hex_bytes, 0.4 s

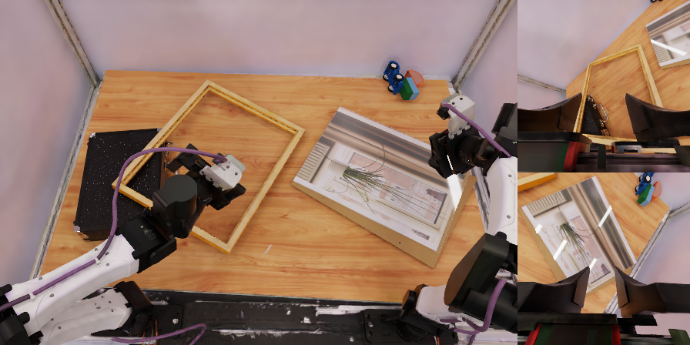R 405 767 503, -27 68 69, 86 -15 48, 53. L -120 732 462, 33 20 92, 73 57 -39, 92. Camera 950, -1 86 52, 100 2 0

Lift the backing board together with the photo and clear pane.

71E8FA8518C169D69684A8D39D8891755896A02010
